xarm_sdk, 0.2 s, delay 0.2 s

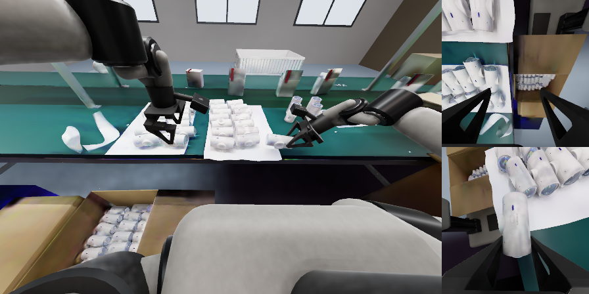R 408 -206 64, 8 59 -81, 96 -25 -9, 48. L 355 200 153, 3 1 -100, -100 1 -3, 89. Base. Camera 62 61 390, 69 -1 -72, 0 -100 2
right.set_servo_cartesian([408.5, -206.0, 63.9, -173.5, -35.7, 71.4])
right.set_gripper_position(455)
left.set_servo_cartesian([354.6, 199.8, 153.5, -178.3, 0.9, -90.3])
left.set_gripper_position(842)
base.move(0.0, 0.0, 0.0)

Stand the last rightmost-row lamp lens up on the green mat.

right.set_servo_cartesian([410.7, -211.9, 72.8, -176.5, -33.9, 75.1])
right.set_gripper_position(47)
left.set_servo_cartesian([354.5, 199.8, 153.4, -178.3, 1.0, -90.4])
base.move(0.3, 0.0, 0.0)
